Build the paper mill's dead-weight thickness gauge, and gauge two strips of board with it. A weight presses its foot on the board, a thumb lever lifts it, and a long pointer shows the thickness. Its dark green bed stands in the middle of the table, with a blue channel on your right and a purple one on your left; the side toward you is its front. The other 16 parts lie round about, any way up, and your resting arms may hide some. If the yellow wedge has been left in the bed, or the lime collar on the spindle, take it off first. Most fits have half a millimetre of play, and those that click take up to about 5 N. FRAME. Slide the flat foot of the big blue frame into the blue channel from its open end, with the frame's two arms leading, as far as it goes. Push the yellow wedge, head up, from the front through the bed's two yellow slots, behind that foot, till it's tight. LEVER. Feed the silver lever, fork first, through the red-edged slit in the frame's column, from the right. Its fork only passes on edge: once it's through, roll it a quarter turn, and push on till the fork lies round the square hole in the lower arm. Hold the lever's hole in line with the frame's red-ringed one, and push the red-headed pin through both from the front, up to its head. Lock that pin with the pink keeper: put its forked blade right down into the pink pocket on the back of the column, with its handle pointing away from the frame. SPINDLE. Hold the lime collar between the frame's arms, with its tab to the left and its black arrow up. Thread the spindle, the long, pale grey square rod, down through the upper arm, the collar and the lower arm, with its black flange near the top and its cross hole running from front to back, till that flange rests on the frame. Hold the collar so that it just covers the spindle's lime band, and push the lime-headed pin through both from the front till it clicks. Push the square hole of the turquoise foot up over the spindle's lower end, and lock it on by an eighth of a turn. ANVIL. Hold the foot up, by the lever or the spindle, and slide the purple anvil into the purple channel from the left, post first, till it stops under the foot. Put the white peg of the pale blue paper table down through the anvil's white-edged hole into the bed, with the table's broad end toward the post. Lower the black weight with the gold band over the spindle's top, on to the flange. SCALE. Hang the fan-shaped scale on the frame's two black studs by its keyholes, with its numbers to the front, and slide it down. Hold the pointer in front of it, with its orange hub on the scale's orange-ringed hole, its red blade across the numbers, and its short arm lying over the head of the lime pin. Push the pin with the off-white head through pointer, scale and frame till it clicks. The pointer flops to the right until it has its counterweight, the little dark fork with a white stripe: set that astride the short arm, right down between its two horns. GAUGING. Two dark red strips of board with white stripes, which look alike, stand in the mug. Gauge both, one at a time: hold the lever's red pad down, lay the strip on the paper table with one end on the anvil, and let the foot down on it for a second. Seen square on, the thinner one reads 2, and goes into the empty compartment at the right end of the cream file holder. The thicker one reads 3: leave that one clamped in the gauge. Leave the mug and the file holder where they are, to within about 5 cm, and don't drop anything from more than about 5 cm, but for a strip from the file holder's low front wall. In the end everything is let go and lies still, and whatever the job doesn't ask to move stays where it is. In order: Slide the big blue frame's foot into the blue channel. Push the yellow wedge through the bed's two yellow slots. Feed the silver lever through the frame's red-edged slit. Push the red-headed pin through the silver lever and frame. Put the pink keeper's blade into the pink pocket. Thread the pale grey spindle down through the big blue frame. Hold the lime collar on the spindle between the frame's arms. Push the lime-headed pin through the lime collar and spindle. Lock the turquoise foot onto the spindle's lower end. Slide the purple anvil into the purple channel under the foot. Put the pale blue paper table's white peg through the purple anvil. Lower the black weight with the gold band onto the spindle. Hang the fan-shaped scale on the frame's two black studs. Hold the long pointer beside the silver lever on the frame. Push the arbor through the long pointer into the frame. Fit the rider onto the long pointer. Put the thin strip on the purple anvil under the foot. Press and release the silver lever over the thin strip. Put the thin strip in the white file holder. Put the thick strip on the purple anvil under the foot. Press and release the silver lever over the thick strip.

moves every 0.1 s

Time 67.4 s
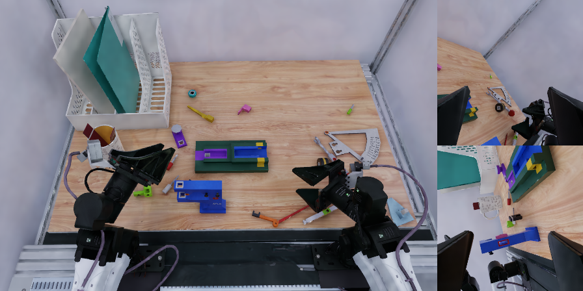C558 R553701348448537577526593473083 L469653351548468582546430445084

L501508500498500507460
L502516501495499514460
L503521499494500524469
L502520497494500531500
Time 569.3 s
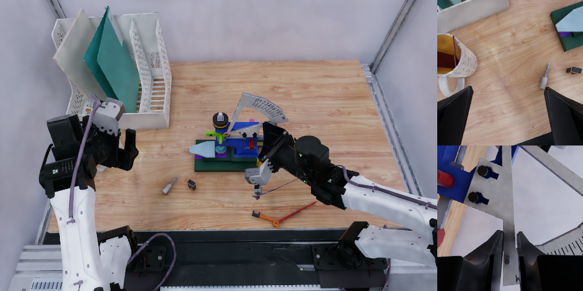C558 R530677379434523572466406499013 L439674363523557579595506468076

R502510499
R502512499
R503514498
R503515498
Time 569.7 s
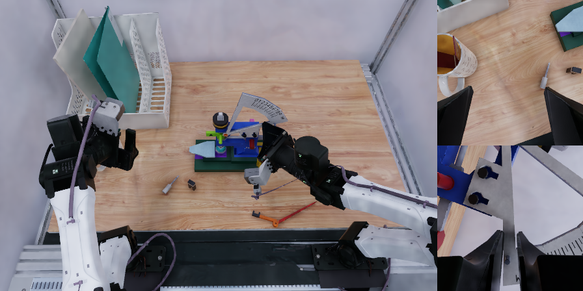C558 R530677379434522572466406498013 L439674363523557579595506468076

R504517498
R504519498
R504519498
R504518498498501497490
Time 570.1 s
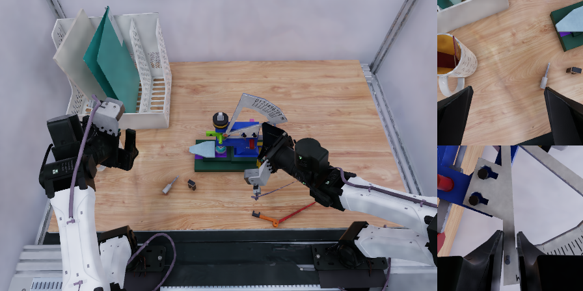C558 R530678379434520572468405497013 L439674363523557579595506468076

R504518498497501497490
R504518497497501497490
R504518497497501497490
R504518497497501497490
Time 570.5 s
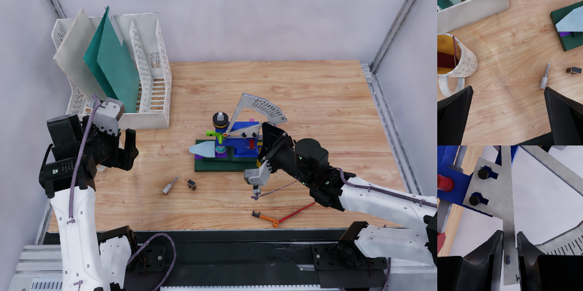C558 R530678379434520572468405497013 L439674363523557579595506468076

R504517497497501497490
R504515498497501497490
R503515498496501496490
R503514498496501496490
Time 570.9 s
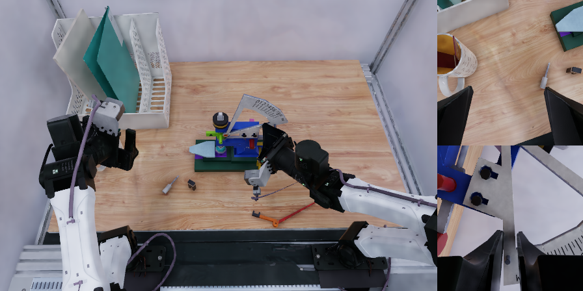C558 R530678379434519573469405496013 L439674363523557579595506468076

R503514498496501496490
R503514498496500496490
R503513498496500496490
R502513498496500497490
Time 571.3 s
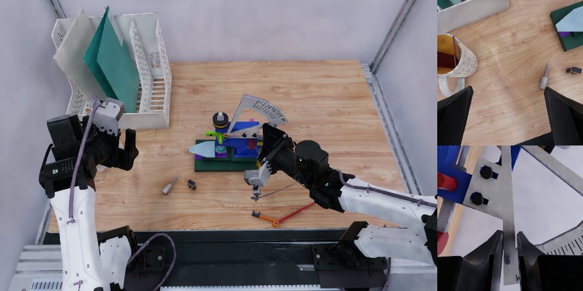C558 R531679379434519573468405496013 L439674363523557579595506468076

R502512498496500497490
R502512498496500497490
R501510498497499497490
R501504499
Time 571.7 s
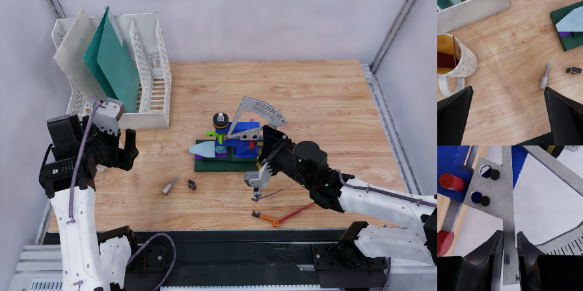C558 R531681379435521573466406498013 L439674363523557579595506468076

R501504499
R500504499
R499503498
R499503498
R499503498
R500503499
R500503499
R499503499
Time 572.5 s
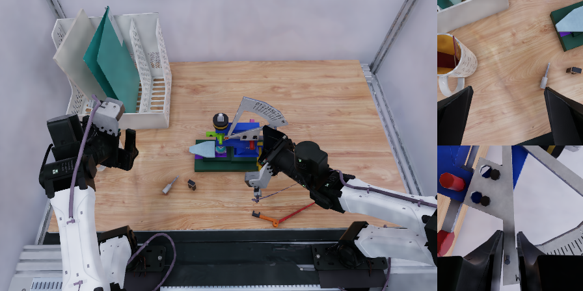C558 R531681379435522573466406498013 L439674363523557579595506468076

R499503499
R499503500
R500503500
R500503500
R500503500
R500503500499500500522
R500503500499500500522
R499502500499500500520
R497486502504500505500
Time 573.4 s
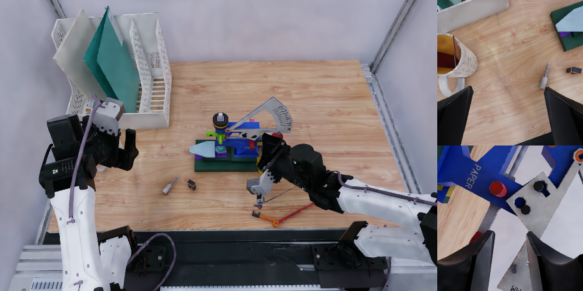C558 R533692377438536570456411508034 L439674363523557579595506468076

R493464506510500510500
R493458508512500512500
R493459508512500512500
R493460508512500511500
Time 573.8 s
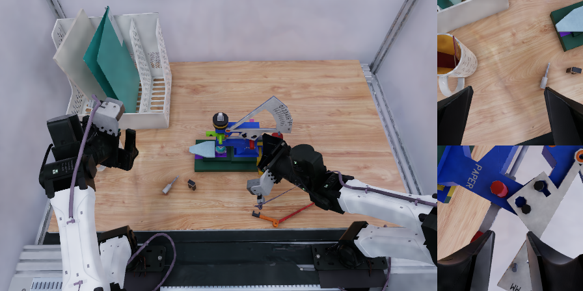C558 R533690377437535570457410507034 L439674363523557579595506468076

R492465507510500510500
R493471506509500508500
R495477506507501506500
R497483505505501505500
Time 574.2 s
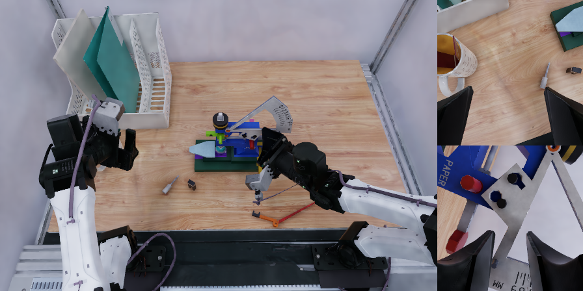C558 R531684378435526572464407501034 L439674363523557579595506468076

R499490503503501503500
R500497501
hold
hold
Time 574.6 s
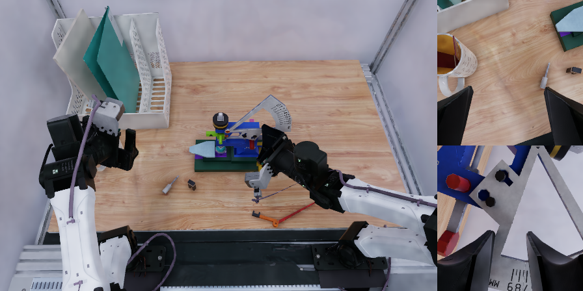C558 R531682379435523572466406499034 L439674363523557579595506468076

hold
R500502500
R501503500
R501503500499500499490
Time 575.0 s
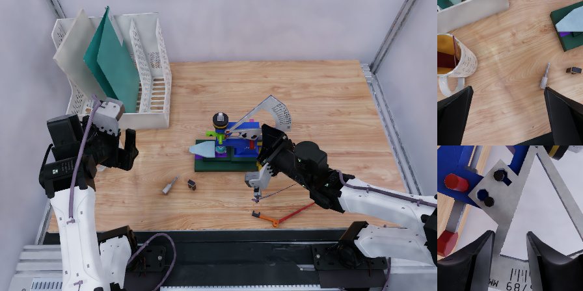C558 R531682379435523572466406499033 L439674363523557579595506468076

R501503500499500499490
R500503500499500499493
R500503500
R501503500
R501502500
R500503500
R500503500
R500502500499500499492
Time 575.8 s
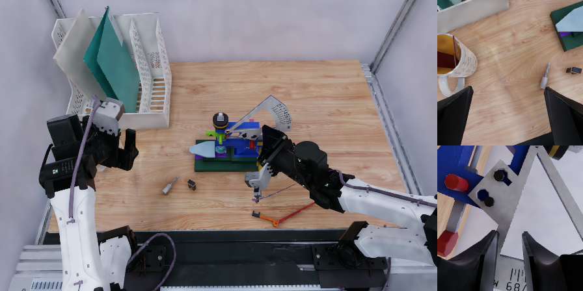C558 R531682379435523572466406499024 L439674363523557579595506468076

R500501500499500499492
R500500500500500499493
R500498500
R499497500
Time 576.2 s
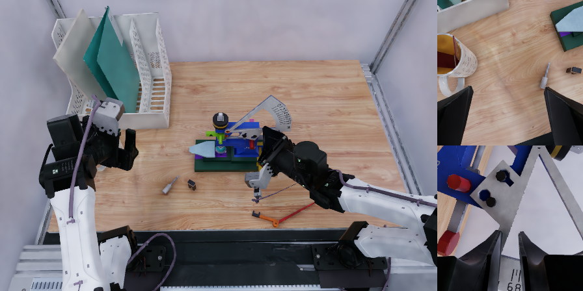C558 R531682379435523572466406499017 L439674363523557579595506468076

R499497500
R500497500
R500497500
R500497500
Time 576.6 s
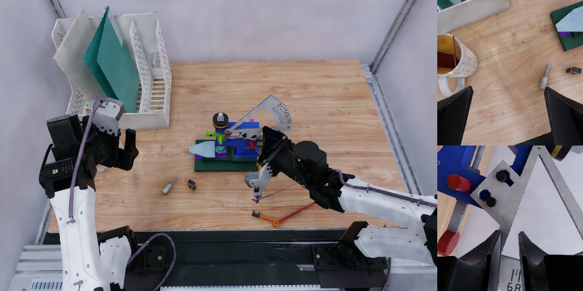C558 R531682379435524572465406500017 L439674363523557579595506468076

R499497500
R500497500
R500498500
R500498500
R500498500
R500498500
R500498500
R500498500
R500498500
R500498500
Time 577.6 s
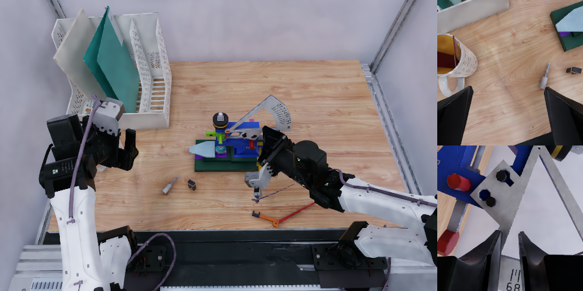C558 R531682379435524572465406499017 L439674363523557579595506468076

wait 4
R501501498
R502503496499501499500
R501502492
R500503488499500499500
R502509489499499499483
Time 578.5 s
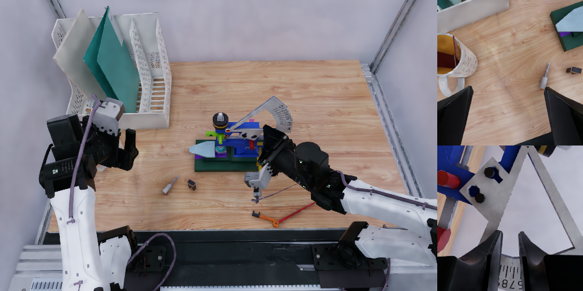C558 R531678377435520573467406496013 L439674363523557579595506468076

R505516492498499499483
R510527494497499498490
R513535494496499498500
R515536494497498498500
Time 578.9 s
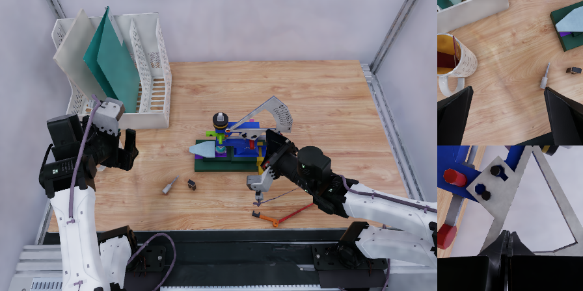C558 R533681376436520574467406496000 L439674363523557579595506468076

R514532495498498499500
R512529497498497499500
R510527498498496499500
R508526501497496499500
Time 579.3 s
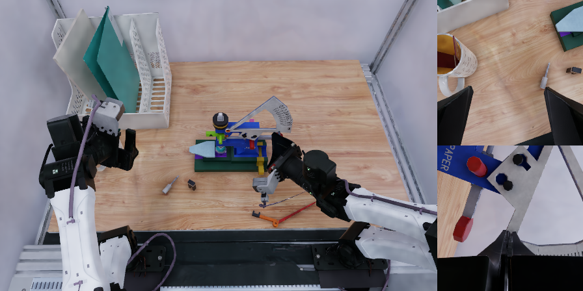C558 R537685377436519574467406496000 L439674363523557579595506468076

R506527502496496498500
R504525504496497497500
R505523506496498497500
R506520506496500497500
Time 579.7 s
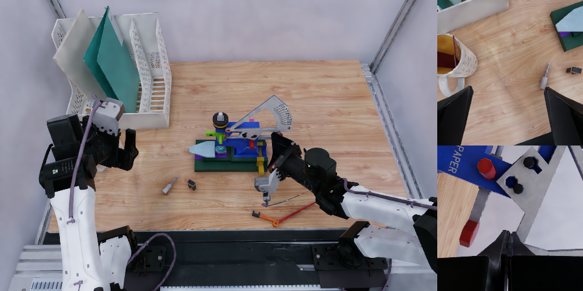C558 R537688379434521572466406496000 L439674363523557579595506468076

R506518506496501498500
R507515505497502498500
R506512505497501499500
R503510502497500499500
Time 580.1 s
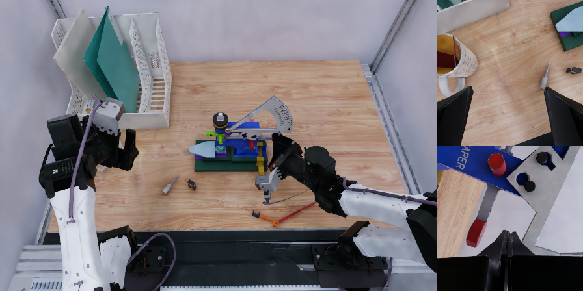C558 R539690381435522573465406498000 L439674363523557579595506468076

R502509501497500499500
R500508500497499499500
R500507500497499499500
R500505499497499499500
R500503499497499498500
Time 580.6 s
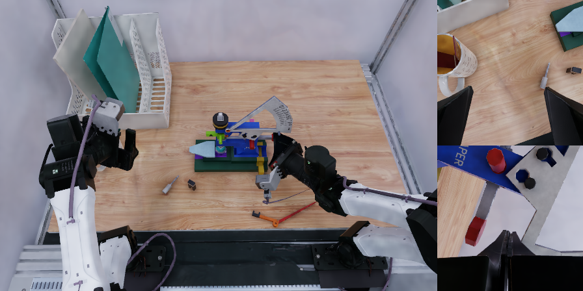C558 R539690382436522573465406498000 L439674363523557579595506468076

R500502499496499498500
R501502499496499498500
R500501499497499499500
R500503498497499499500
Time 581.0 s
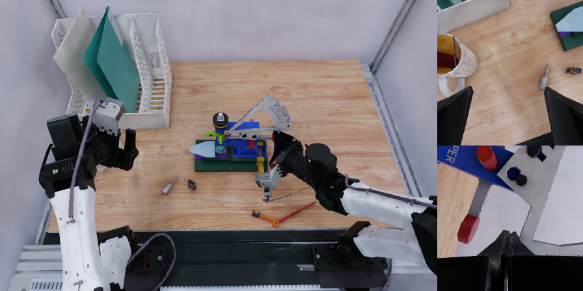C558 R539688382436522573465406498000 L439674363523557579595506468076

R500504498497499499500
R501503499497499499500
R501502499497499499500
R501501499497499499500
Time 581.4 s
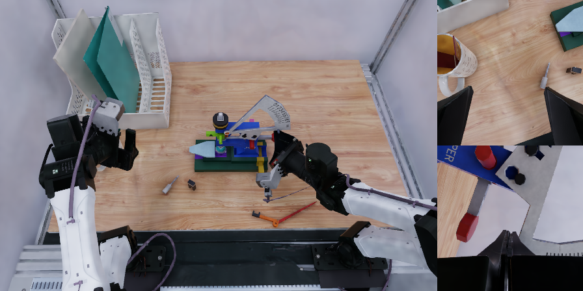C558 R539687381436522573465406498000 L439674363523557579595506468076

R500501499497499499500
R500501499497499499500
R499501499497499499500
R500501499497499499500
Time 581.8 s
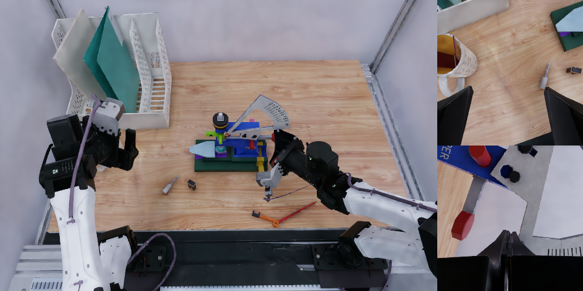C558 R539685381436523573465406498000 L439674363523557579595506468076

R500501499497499499500
R501501500
R500502499497499499500
R500503499497499499500
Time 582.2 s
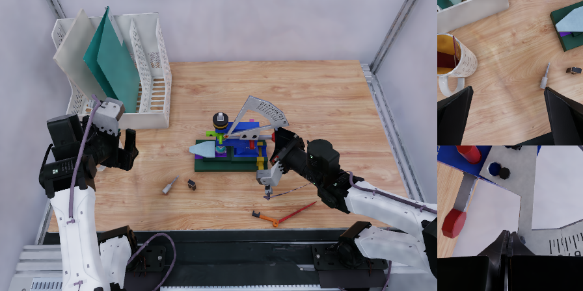C558 R539683382436521573466406497000 L439674363523557579595506468076

R500504498496499498500
R500505498496499498500
R500504499496499498500
R501504499497499499500
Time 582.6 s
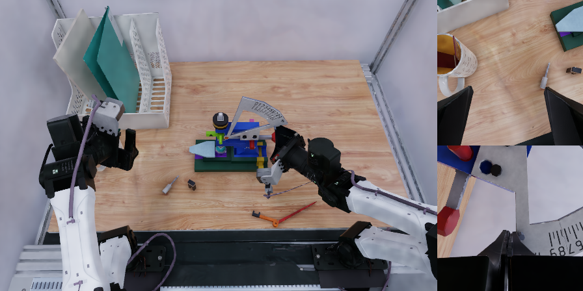C558 R539681382436521574466406497000 L439674363523557579595506468076

R501507499496499498500
R501507499497499499500
R500507499497499499500
R500507499497499499500
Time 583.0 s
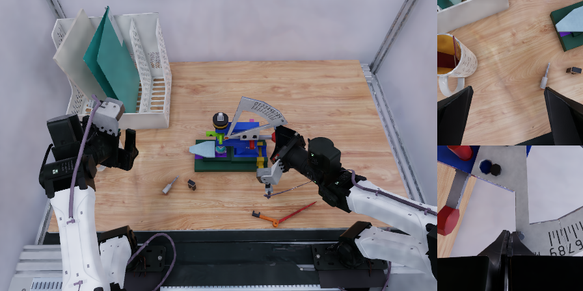C558 R539681382436521573466406497000 L439674363523557579595506468076

R500507499497499499500
R500507499497499499500
R500507499497499499500
R500506499
R499505499
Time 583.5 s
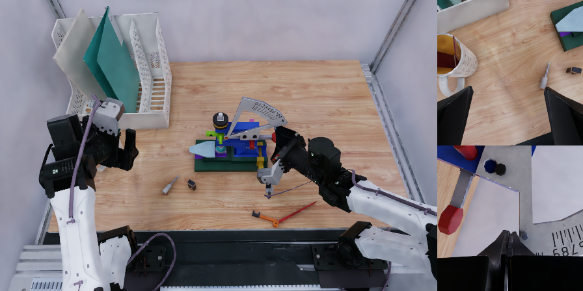C558 R539682382436523573465406499000 L439674363523557579595506468076

R499503499
R499502499
hold
hold
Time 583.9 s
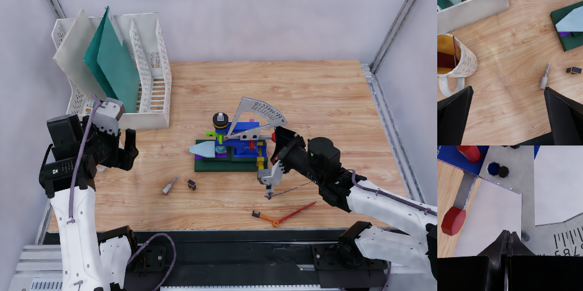C558 R539683381435524572464407499000 L439674363523557579595506468076

hold
R500502501
R500504501501500501500
R502510498500501500500
R504516494
R506519484498502499500
R509523474497503498500
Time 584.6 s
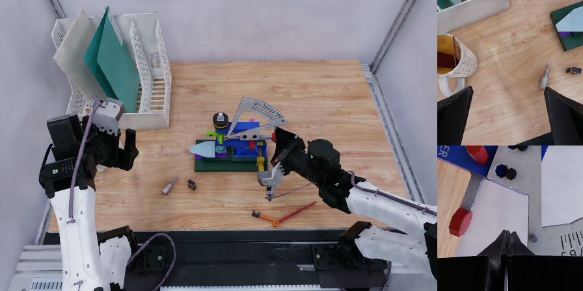C558 R540685380436525572464407500000 L439674363523557579595506468076

R509520468495503499500
R509520467493504500500
R512525472486507501500
R514531475481509501500
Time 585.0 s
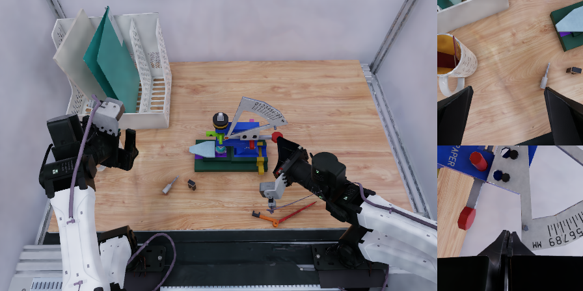C558 R540684371435523572468405502000 L439674363523557579595506468076

R516533474473513504500
R517530472469516508500
R516522470464520513500
R517517469461524517500
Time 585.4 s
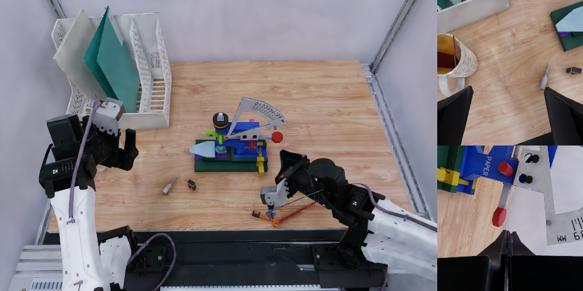C558 R542688364439536570479407530000 L439674363523557579595506468076

R517518467457529519500
R518520464454532520500
R517523463452534520540
R517524464451536519540
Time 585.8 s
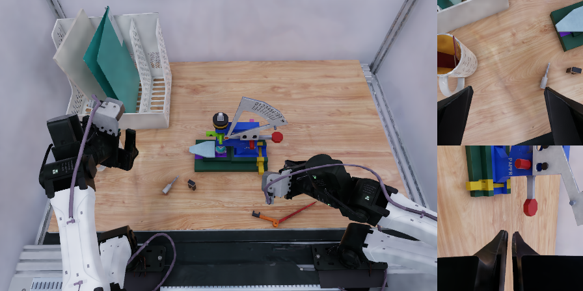C558 R545688355445552566509426566021 L439674363523557579595506468076

R516524466452539518534
R513523465452539518500
R511522467454541518500
R511521468455542517500
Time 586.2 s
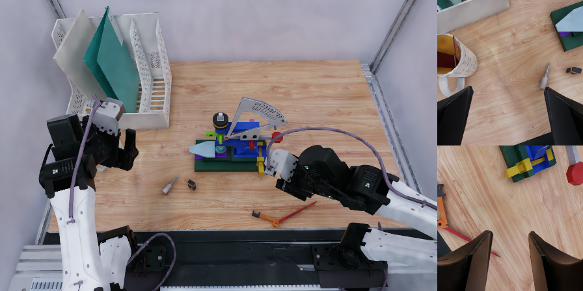C558 R548693347456570556546464581039 L439674363523557579595506468076

R511520471456544516500
R509519472457544515500
R509518473459545513500
R507518474460545512500
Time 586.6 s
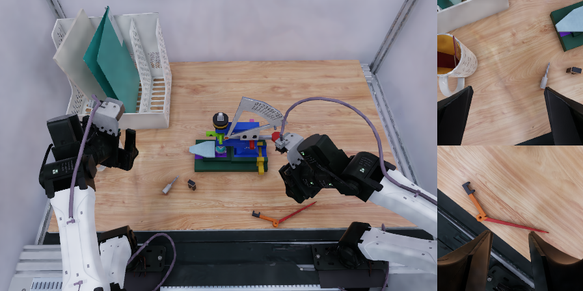C558 R551698340466584542579502561039 L439674363523557579595506468076

R507517476461546510500
R507518478462547509500
R507517480463548507500
R507517481464548506500
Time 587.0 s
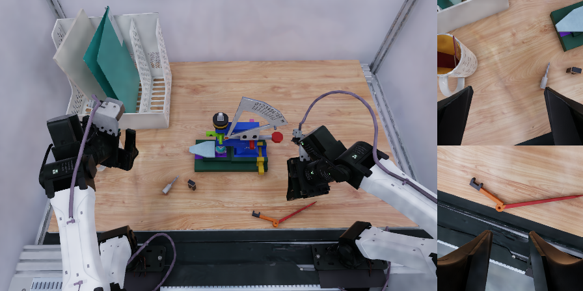C558 R553702336474593525596523515039 L439674363523557579595506468076

R507519483464549504500
R508521483464549502500
R509524483464549500500
R510527482463549499500
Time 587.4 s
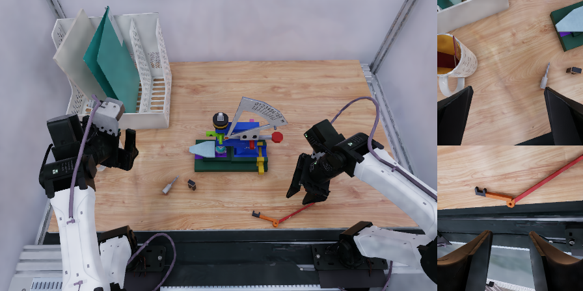C558 R553705335477597508589524462039 L439674363523557579595506468076

R511530482463548497500
R512531482464547495500
R510529485468541494500
R510528487471535494500
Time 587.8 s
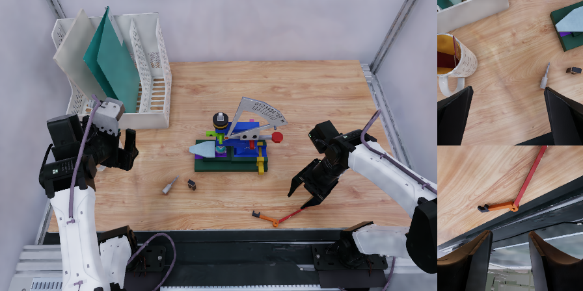C558 R554711335479597491564507424039 L439674363523557579595506468076

R508528490477526495500
R506529492481520495500
R504528486486511496500
R502525482489505497500
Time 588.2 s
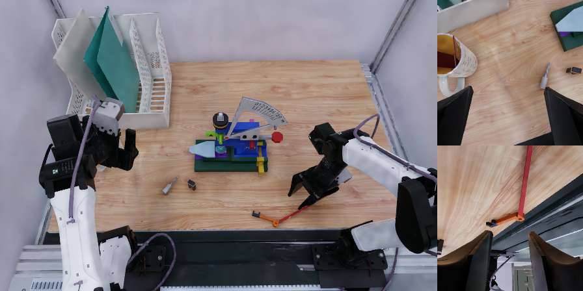C558 R555717337479596482548494412039 L439674363523557579595506468076

R503519480492501498500
R503514481493500498500
R503510482493499498500
R503509482493499498500
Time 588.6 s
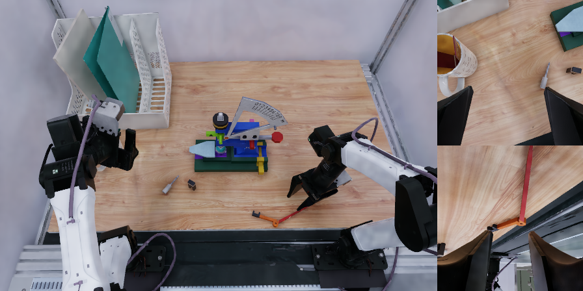C558 R555719337479596482547494412039 L439674363523557579595506468076

R504509481492499498500
R504509480492499497500
R503508482493499498500
R503505487495499498500
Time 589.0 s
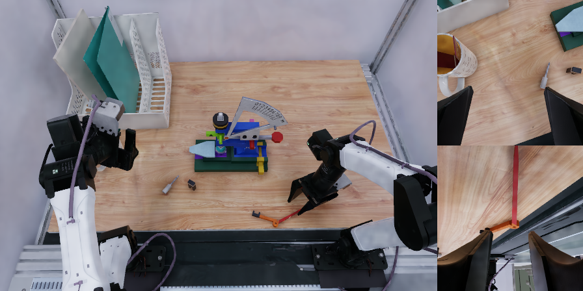C558 R555721334480596478547490412039 L439674363523557579595506468076

R502501492497500499500
R502500495
R501500497
R501500498
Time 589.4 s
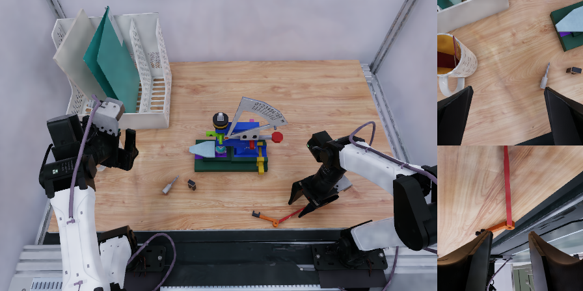C558 R555721332481595476547488413039 L439674363523557579595506468076

hold
hold
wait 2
R497504502
R494508503502501501500
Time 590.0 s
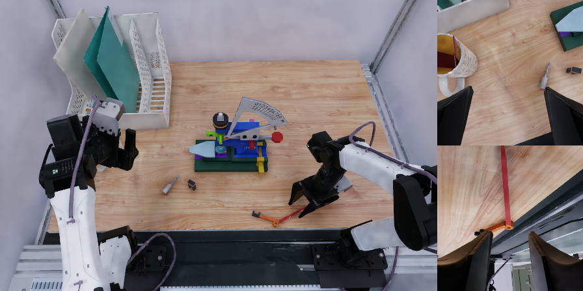C558 R555721332481595475547487413039 L439674363523557579595506468076

R493512502
R492515503503501502500
R492514505504501502500
R492513506504500502500
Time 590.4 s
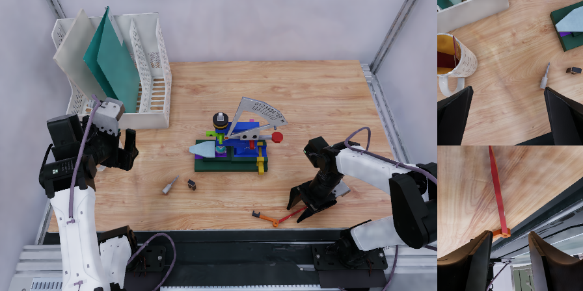C558 R555725330481595474547486413039 L439674363523557579595506468076

R493511507504500502500
R494510507504500502500
R495510506503500502500
R495507506503500502500
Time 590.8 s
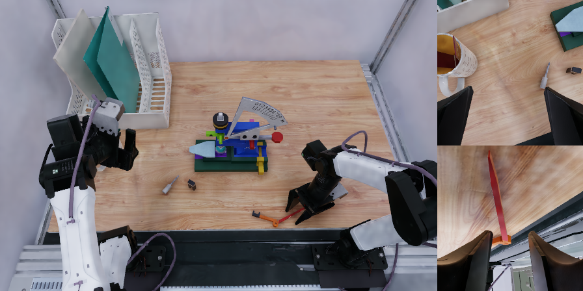C558 R554728329481595475547486413039 L439674363523557579595506468076

R496506505
R496505505502500501500
R497504504
R497503505
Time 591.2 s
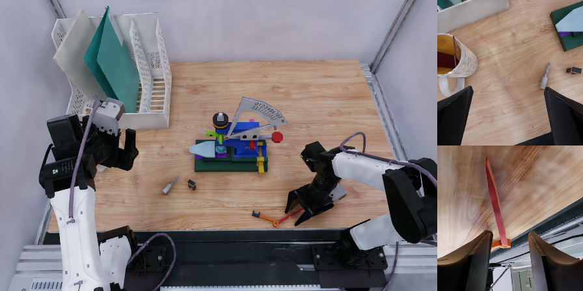C558 R554729329481595474547485413039 L439674363523557579595506468076

R497502506503500501500
R497501506503500502500
R497501506503500501500
R497501505503500501500
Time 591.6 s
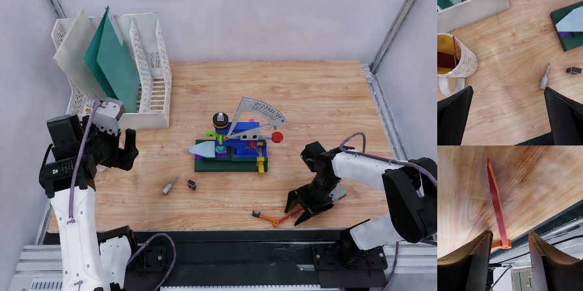C558 R554729329481595475547486413039 L439674363523557579595506468076

R497501505
R498501504
R499500502
hold
